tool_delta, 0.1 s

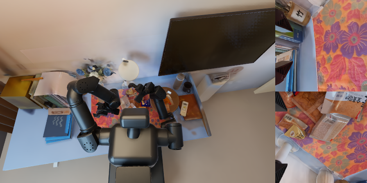R -48 1136 615, -47 82 33, -72 -57 40, 108. L -354 1104 423, -63 71 31, -22 23 -95, 67. Camera 1282, -1 88 47, 100 1 0

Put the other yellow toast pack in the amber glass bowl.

R545515533510496461500 L500500500500500500502
